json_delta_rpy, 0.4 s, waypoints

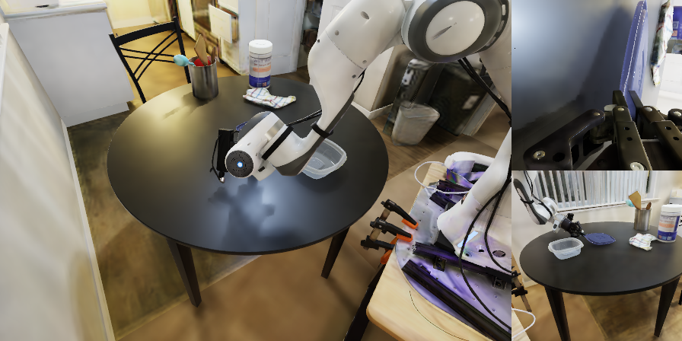R 662 70 39, 43 -76 -49, 24 -43 87, 8. Camera 208 678 631, 43 -58 -69, -79 -61 2

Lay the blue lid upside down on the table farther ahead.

{"arm": {"position": {"x": -9.2, "y": 5.1, "z": -13.0}, "rotation": {"roll": 2.8, "pitch": 1.7, "yaw": 0.3}, "grip": 0.14}}
